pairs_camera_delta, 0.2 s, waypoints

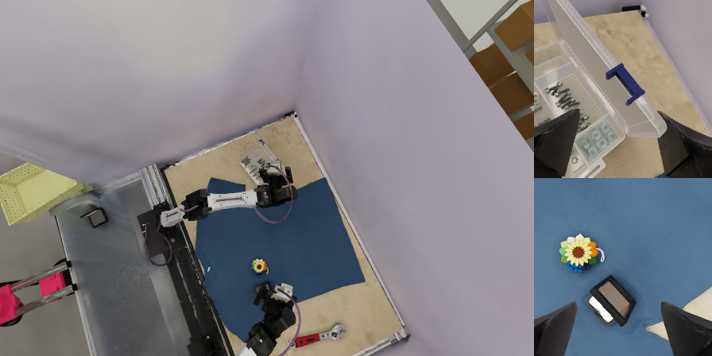R 27 458 1097, 14 -43 89, 94 33 1, 89. L 52 -43 1232, 9 -83 55, 97 -4 -22, 77. Camera 1313, 0 -23 -97

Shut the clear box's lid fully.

R: rotation rx=+0.1 ry=+0.0 rz=+0.0 | L: position x=-4 y=+3 z=-5 rotation rx=-1.1 ry=+5.4 rz=-2.4 grip=-6
